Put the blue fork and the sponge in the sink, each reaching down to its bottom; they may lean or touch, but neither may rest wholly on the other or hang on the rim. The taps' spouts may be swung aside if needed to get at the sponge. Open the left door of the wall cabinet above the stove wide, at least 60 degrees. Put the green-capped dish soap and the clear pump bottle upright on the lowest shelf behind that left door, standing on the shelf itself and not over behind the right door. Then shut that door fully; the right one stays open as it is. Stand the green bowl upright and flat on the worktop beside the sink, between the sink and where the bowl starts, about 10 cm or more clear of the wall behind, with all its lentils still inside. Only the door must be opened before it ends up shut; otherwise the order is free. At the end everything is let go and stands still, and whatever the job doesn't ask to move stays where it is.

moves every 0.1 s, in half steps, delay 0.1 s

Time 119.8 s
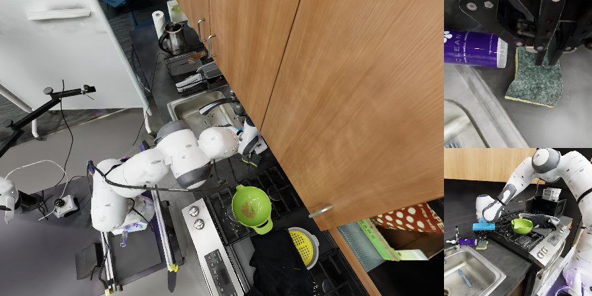C563 R542793385508600499523499597016e470655322

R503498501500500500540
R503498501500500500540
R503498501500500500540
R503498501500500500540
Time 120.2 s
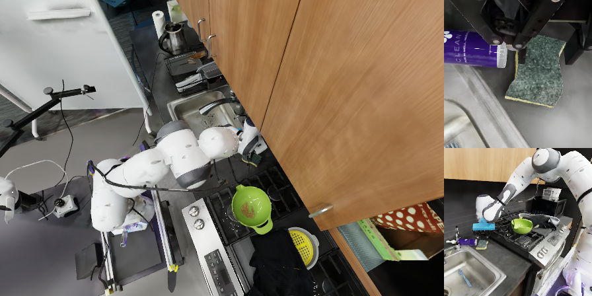C563 R542793385508600499523499597053e470655322

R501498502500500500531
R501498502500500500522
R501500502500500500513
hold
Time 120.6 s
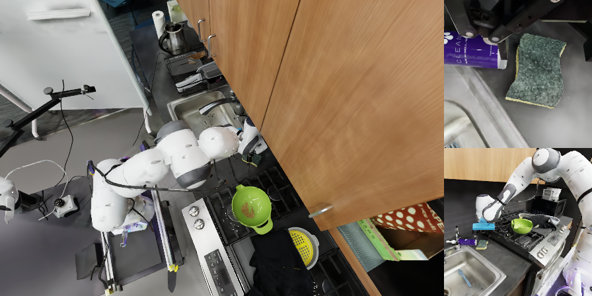C563 R543792385509600499523499597087e470655322

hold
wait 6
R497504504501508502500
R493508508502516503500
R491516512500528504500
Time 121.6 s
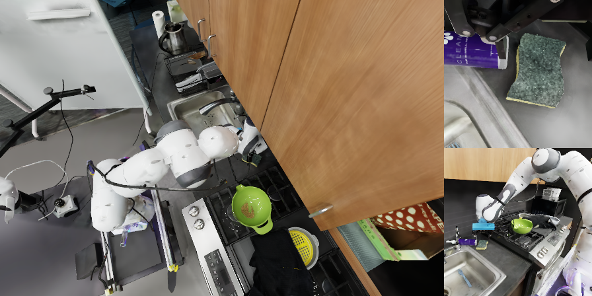C563 R543793386508600499525499597089e470655323

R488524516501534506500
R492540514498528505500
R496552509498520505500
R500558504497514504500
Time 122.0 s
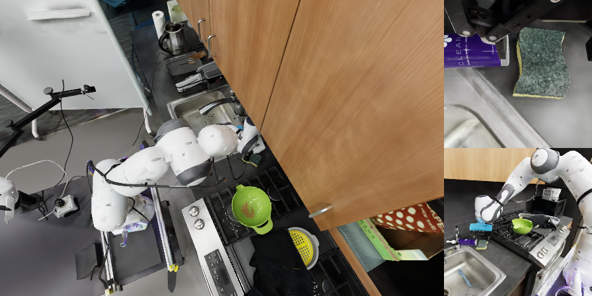C563 R541794387506600499537499593089e470656325

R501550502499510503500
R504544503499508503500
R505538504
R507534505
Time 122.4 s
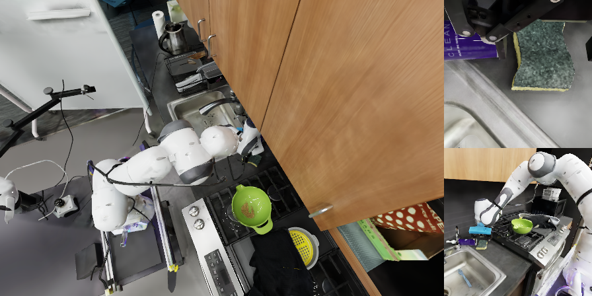C563 R540800387505600498540500592089e471660326

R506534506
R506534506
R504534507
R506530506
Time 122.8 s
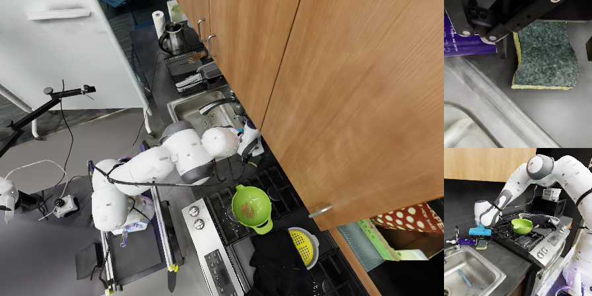C563 R541803387504600498540501592089e472662327

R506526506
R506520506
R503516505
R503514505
